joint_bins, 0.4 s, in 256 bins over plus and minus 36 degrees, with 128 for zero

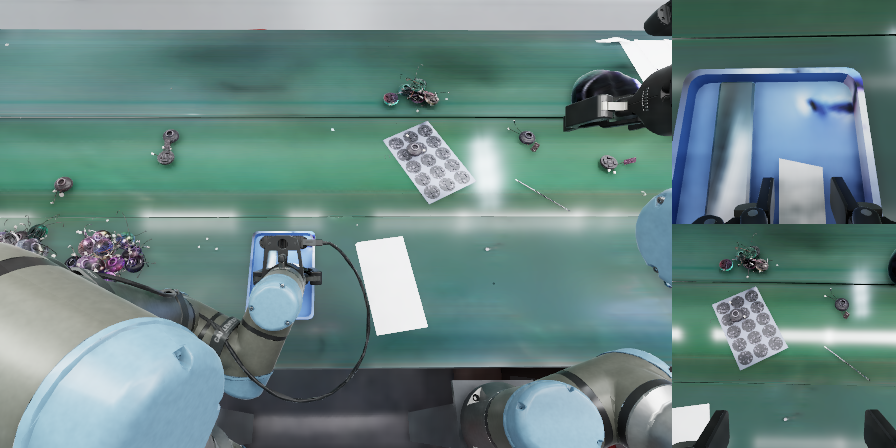R joints -72 -54 -112 -78 83 15, 375 -372 433, 49 1 -87, 2 -100 0, 88. L joints -116 -102 -155 13 103 -23, 309 88 23, 50 1 -87, 0 -100 -1, 40. Camera -2 2 872, 45 -1 -89, -1 -100 1

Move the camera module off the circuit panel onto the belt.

128 128 128 128 128 128 255 133 156 129 100 125 134 112
